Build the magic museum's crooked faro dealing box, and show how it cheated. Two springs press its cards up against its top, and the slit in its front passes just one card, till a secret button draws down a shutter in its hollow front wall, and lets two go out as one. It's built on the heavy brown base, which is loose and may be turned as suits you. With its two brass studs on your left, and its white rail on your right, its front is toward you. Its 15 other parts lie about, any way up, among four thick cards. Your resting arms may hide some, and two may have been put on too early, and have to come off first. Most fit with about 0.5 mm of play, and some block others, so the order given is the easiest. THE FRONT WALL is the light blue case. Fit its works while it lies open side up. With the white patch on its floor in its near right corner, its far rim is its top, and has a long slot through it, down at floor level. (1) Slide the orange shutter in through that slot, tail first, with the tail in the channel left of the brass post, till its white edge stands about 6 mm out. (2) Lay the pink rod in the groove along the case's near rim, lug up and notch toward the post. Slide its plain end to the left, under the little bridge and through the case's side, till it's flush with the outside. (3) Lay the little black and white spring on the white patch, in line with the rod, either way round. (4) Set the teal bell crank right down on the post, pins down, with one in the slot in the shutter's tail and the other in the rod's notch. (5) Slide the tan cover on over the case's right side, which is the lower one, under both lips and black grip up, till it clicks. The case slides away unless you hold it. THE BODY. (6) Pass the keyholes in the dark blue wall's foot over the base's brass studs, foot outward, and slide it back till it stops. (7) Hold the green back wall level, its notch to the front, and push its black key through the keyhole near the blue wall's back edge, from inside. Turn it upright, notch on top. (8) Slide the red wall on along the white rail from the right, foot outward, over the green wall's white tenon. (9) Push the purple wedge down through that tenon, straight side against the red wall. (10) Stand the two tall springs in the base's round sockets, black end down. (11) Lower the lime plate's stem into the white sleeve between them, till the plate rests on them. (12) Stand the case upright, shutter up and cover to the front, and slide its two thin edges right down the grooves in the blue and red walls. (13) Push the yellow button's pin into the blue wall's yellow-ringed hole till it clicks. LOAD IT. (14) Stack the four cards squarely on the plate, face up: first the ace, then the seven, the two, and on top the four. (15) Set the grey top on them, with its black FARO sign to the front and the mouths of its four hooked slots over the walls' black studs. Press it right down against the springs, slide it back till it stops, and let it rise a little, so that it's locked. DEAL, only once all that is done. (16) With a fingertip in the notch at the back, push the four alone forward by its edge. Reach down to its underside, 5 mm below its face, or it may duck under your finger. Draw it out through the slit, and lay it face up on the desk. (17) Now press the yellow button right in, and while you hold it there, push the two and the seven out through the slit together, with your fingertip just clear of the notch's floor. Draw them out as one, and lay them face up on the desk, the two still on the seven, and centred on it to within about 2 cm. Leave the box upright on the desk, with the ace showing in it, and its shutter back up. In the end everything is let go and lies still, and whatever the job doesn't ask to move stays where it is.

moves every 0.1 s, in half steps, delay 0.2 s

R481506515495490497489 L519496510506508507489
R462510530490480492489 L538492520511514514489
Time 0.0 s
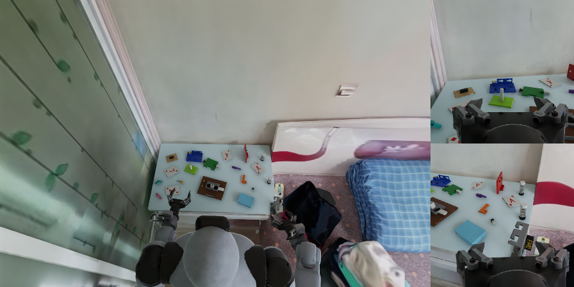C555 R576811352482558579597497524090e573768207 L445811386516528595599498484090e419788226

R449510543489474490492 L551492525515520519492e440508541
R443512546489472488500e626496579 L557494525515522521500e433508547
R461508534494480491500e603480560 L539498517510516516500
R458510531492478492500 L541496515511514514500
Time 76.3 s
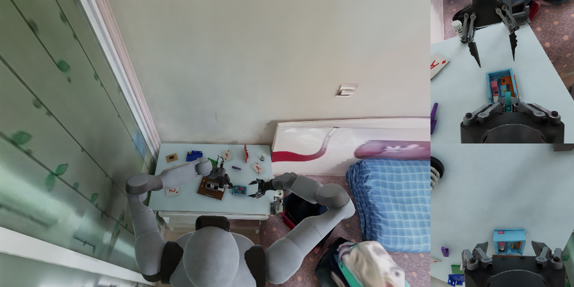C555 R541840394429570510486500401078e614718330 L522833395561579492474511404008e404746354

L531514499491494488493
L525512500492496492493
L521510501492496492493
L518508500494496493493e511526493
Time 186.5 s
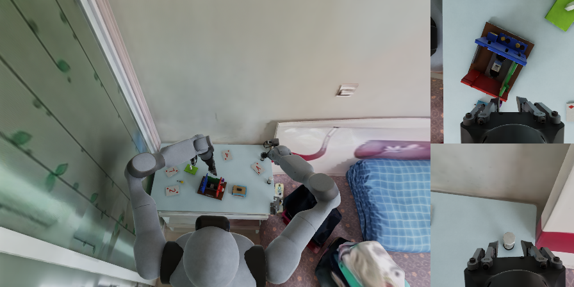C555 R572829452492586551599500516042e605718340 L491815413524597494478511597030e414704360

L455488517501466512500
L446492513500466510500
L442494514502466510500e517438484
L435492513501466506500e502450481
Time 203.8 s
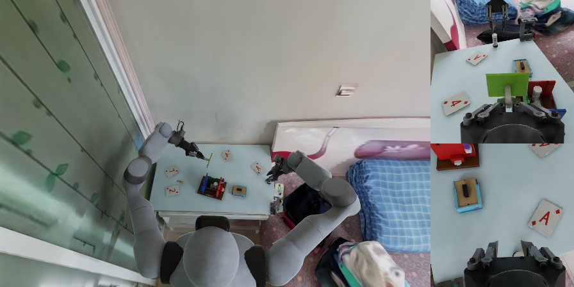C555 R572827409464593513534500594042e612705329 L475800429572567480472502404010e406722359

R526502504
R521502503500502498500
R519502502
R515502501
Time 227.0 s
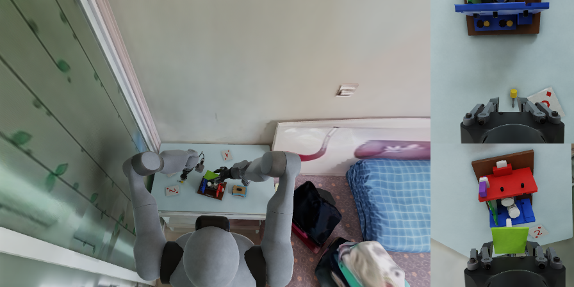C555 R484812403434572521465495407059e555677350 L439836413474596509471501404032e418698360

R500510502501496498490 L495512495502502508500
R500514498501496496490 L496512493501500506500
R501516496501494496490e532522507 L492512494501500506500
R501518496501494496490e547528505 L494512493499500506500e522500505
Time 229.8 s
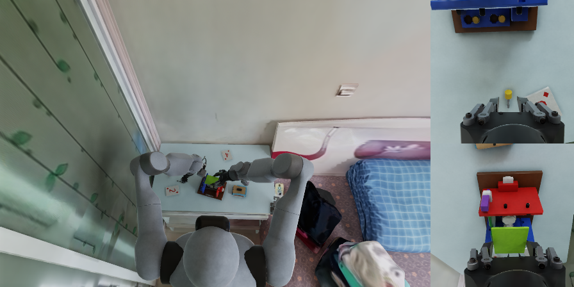C555 R485822402438577517473500404059e570689353 L437840411467594510471500404032e424699362

R496508501
R496508501e517518502
R496508501e519522502
R496506501
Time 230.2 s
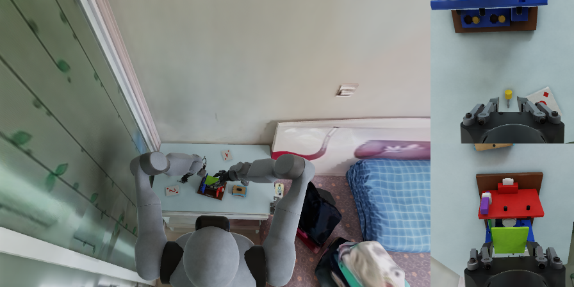C555 R484823402438577517474500404059e572692354 L437840411467594510471500404032e424699362

R496504501
R497504503
R497504503
R496504501e515516501
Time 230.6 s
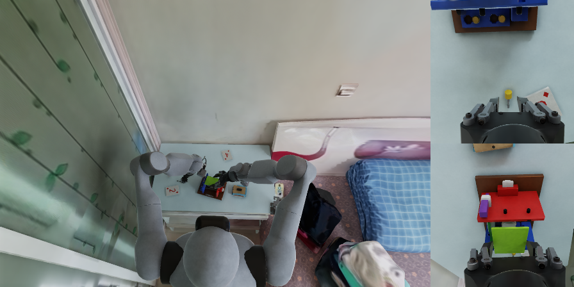C555 R484825402438577517473500404059e575695354 L437840411467594510471500404032e424699362

R496506499e516518500
R498506500
R498508500
R500508500
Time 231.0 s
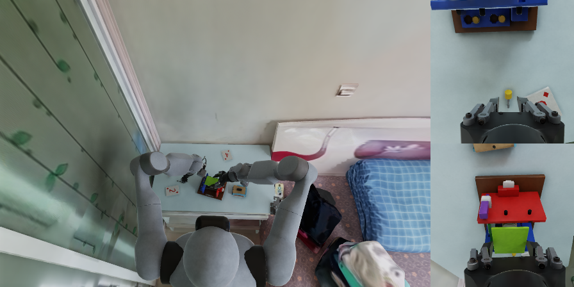C555 R484826402438577517473500404059e576698354 L437840411467594510471500404032e424699362

R500508500
R500508500
R500506500
R500506500e510512500
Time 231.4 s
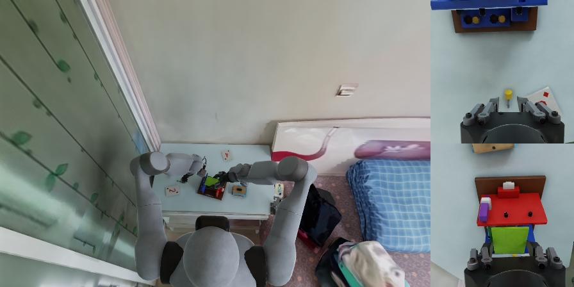C555 R484827402438576517473500404059e576699354 L437840411467594510471500404032e424699362

R500506500e512514499
hold
hold
hold
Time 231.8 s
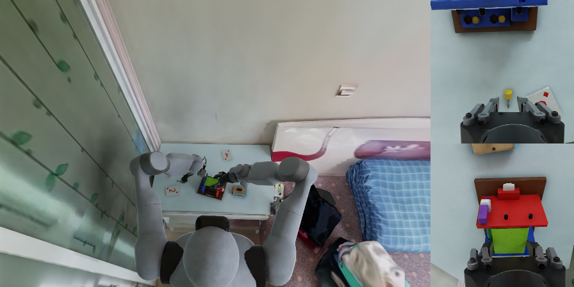C555 R484828402438576517473500404059e577700354 L437840411467594510471500404032e424699362

hold
R500500500500500500514
R500500500500500500509
R498500500500500500506
hold
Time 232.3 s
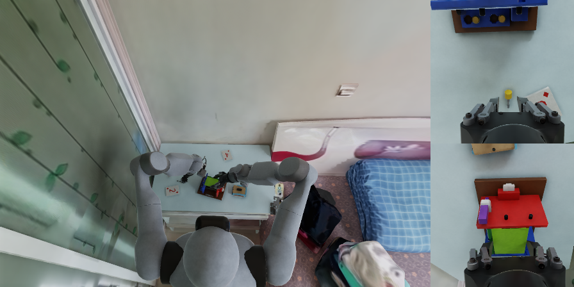C555 R484828402438577517473500404067e578701354 L437840411467594510471500404032e424699362

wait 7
Re523518494
Re547538489
Re556548485
Re554552483
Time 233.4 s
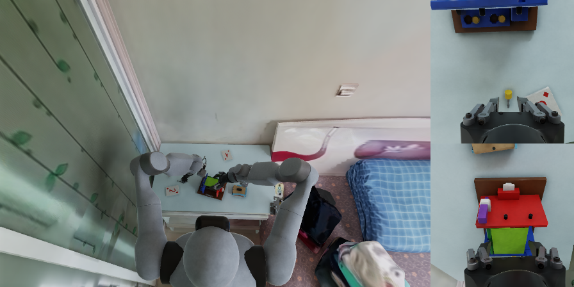C555 R484828402438577517474500404067e581704353 L437840411467594510471500404032e424699362

Re556560478
R505498503e560568475
R507498504e552562475
R508498506
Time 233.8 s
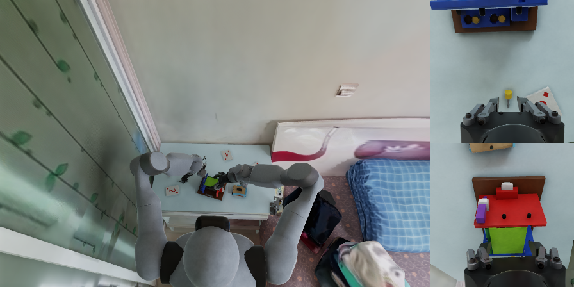C555 R483828401438576516474499403067e588712351 L437840411467594510471500404032e424699362

R510500506
R510500506
R507500502
hold
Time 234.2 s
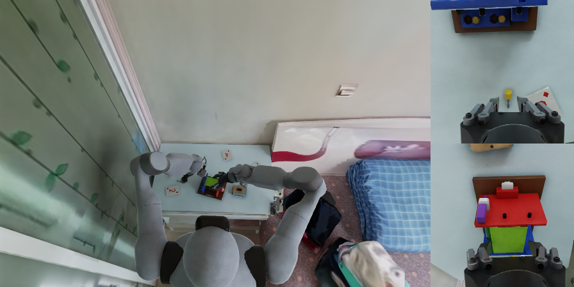C555 R484828402438576517473500404067e592716349 L437840411467594510471500404032e424699362

hold
hold
hold
hold
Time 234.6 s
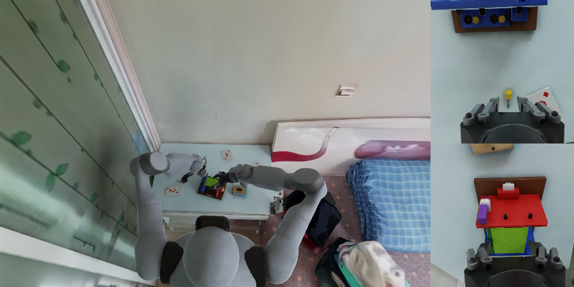C555 R484828402438577517473500404067e593718349 L437840411467594510471500404032e424699362

hold
R504486499
R508472498
R526460498504512501500
R541460492504524501500
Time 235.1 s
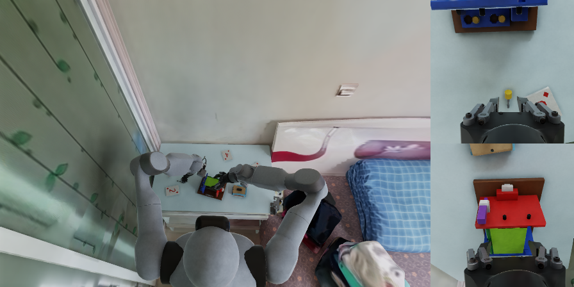C555 R485826402438577517473500404067e596717347 L437840411467594510471500404032e424699362

R543482482504530499481
R535496483504534499481
R536506477502536500487
R538510477504538499500
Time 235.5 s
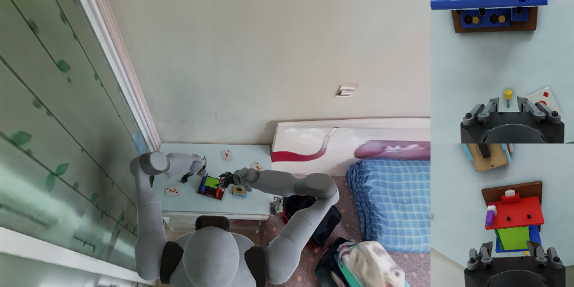C555 R494822401444576534452504412052e604716340 L437840411467594510471500404032e424699362

R536510477504536499500
R534510478504536501500
R537508481504538501500
R536510477504536501500
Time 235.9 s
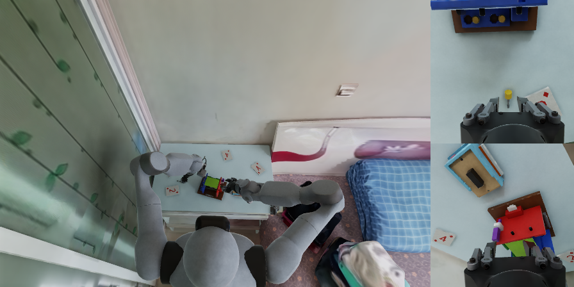C555 R504823399458575551429508430049e609721336 L437840411467594510471500404032e424699362

R535510481507536502500
R539512481505536503500
R538512479507536504500
R539510482510536506500
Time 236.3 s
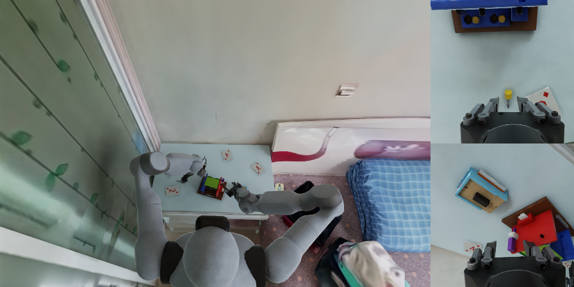C555 R513825396473572565413510453049e610728335 L437840411467594510471500404032e424699362

R532518480510534506500
R529518485512534507500
R525526484514534507500
R523530486514532507500
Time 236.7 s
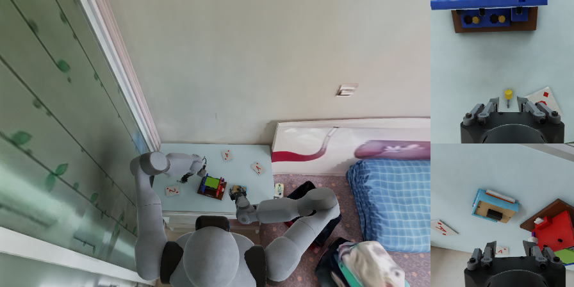C555 R522827394489564576403509479049e608737335 L437840411467594510471500404032e424699362

R510524489507518504500
R509522496507516504500
R510518500510518506500
R509524494507516504500
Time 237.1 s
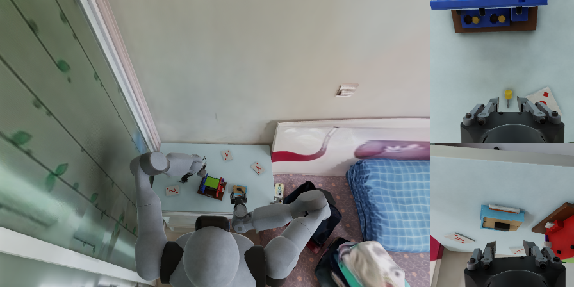C555 R526831393501556583400505498049e603748336 L437840411467594510471500404032e424699362

R506516499507514502500e497560472
R504514499505510503500e515588433
R509518496503512503500
R512518497505512503500
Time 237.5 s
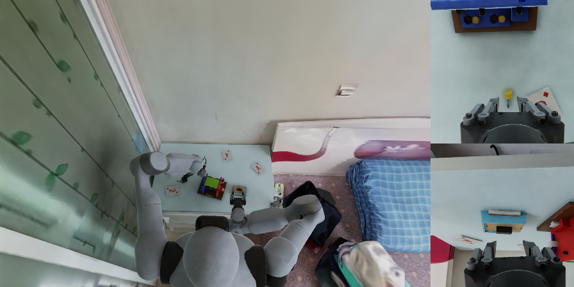C555 R527834392508552585400502508049e602761329 L437840411467594510471500404032e424699362

R508516498505512503500
R509518496502512501500e494568432
R505512497500508502500
R500506498
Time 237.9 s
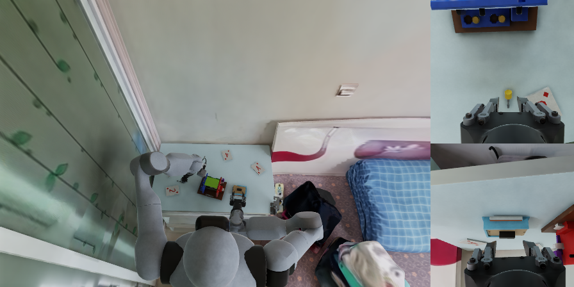C555 R528836392513549586401501514049e603772319 L437840411467594510471500404032e424699362

hold
hold
hold
hold
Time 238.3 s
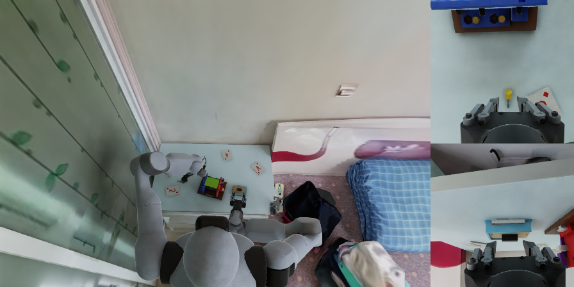C555 R528837391514550586401500516049e602775315 L437840411467594510471500404032e424700362

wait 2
R501504504 L498504500
R502506510 L496510501
R502506510 L496512499
R502504510e498520474 L494512499
R503504512e498524467 L494512501
R508510506 L494512501
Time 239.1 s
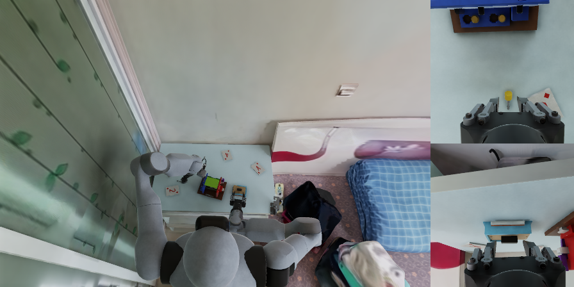C555 R528838394513549586401500515049e602776314 L437841411467594510471500404032e424701362

R507506511 L494512499
R505506511 L494514499
R502506510e495518479 L494512499
R502504510e495520472 L492512502
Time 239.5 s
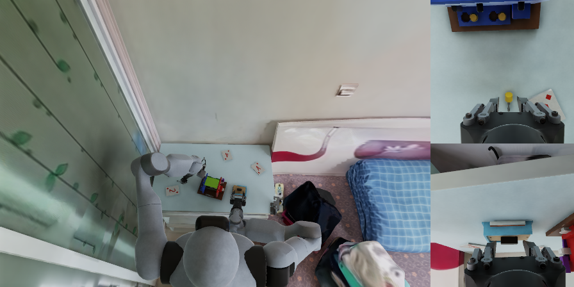C555 R529840395513550586401500515049e602779311 L436844412467594510471500404032e424702362

R504508507 L492512502
R504504507502500500468 L494508499500502500473
R500500502502500500468 L496504499500502500473
R501500498500500500478 L498500499500500500483
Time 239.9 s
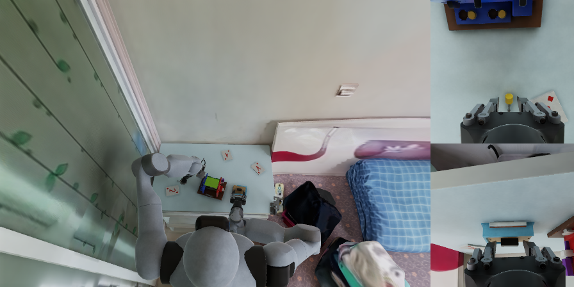C555 R529840397513549586401500515039e601781308 L436846412467594510470500405023e424704363

R501502498500500500486 L498500499500500500494
R500502498500500500486 L498500499500500500494
R500502498500500498486 L500500498500500500494
hold
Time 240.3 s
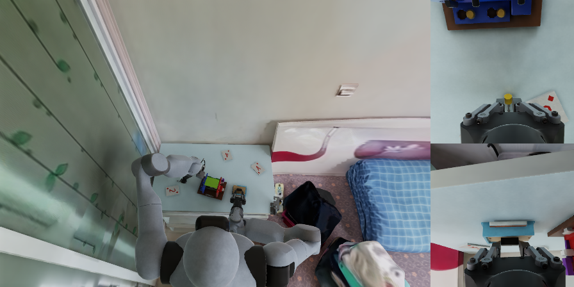C555 R529840397514549586401500515032e601781308 L435846412467594511470500405013e424704363

hold
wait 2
R506478499496502517490 L500478500501504498490
R512454499494502534490 L500456498501510498490
R519446502495504538490 L498464500503524495490
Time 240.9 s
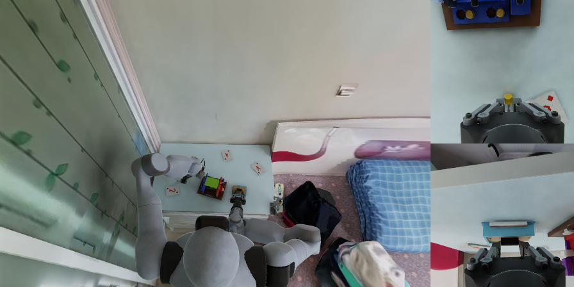C555 R529840397512551585401496516032e603779307 L435845411468594511469500405013e422702362

R518446506497506538490 L501486496501534494490
R517456502495508538490 L495498487499536496490
R520464499494510536490 L496496493499538496490
R522466499494510536490 L496496491499538496490
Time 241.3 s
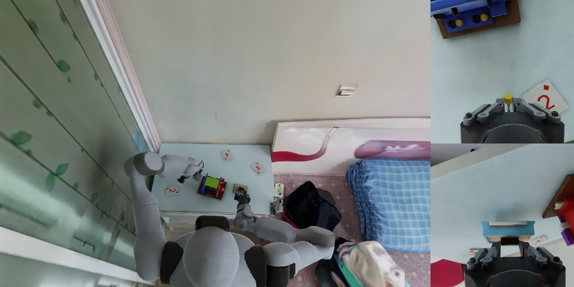C555 R532832396499558582407469521032e613770301 L436840411475595518449503414013e418696359

R522466499492510537490 L494496493500536498490
R524466498492512535490 L496496493498536499490e474488488
R524466498494512534490 L497496497500538498490e472490486
R523468494494514534490 L499496496499536496490
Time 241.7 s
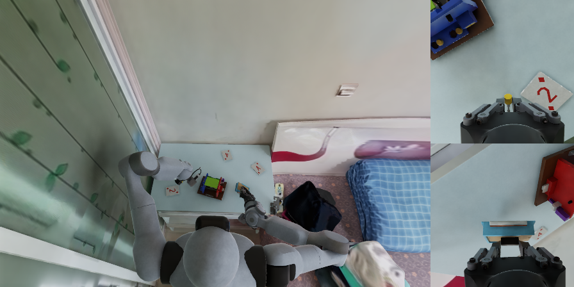C555 R536828394489562578421448531032e621762294 L435840410482596523427503432013e415692357

R525470494492514535490 L499496494498536499490
R521470493492514535490 L493496498498536500490
R525470494493516532490e519464458 L495498497500538498490
R519470493491516531490e514470464 L494498499500538498490
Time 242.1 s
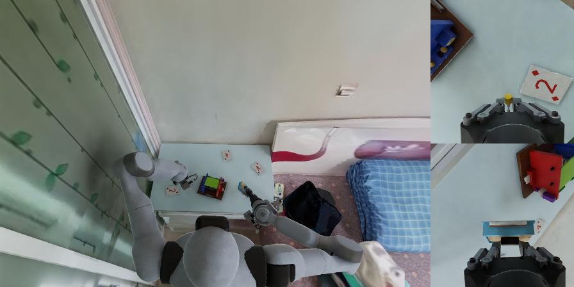C555 R540823392480564574441432543032e626753286 L436840409491596526411504455013e412689355

R515470494491518531490 L493498498498536499490
R512466497493520530490 L496496501498536499490
R509468496490520529490 L492496502498536499490
R506468501490520529490 L493494504500536498490e482498492
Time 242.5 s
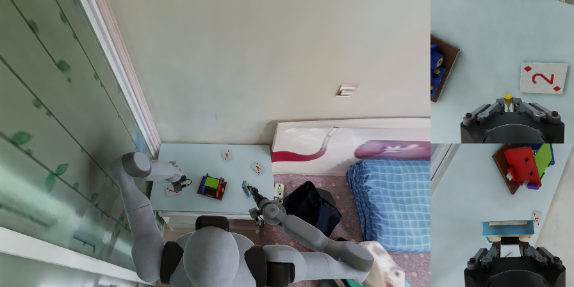C555 R543819390474564572465424555032e629747280 L436840408501597525402505483013e410687353

R503470503492522529490 L493496506500536498490e482500492
R503476505492524529490 L497496505497536497490
R499478504492524527490 L495496505498536499490
R499482506494526526490 L493496506498536499490
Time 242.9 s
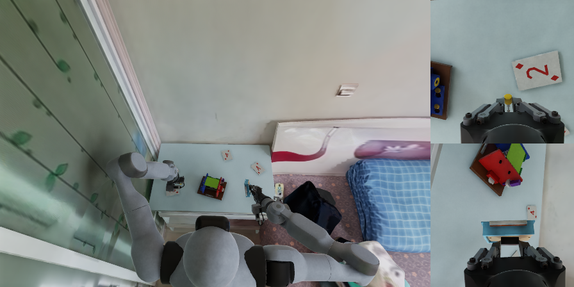C555 R543815389471564571493425565032e630744278 L436840407510597521401508511013e408687352

R494484508494526526490 L495496505497536497490
R493490506492526527490 L494496508497536497490
R492488510492526527490 L495498503495536497490
R494494508491526525490 L495500503495536497490
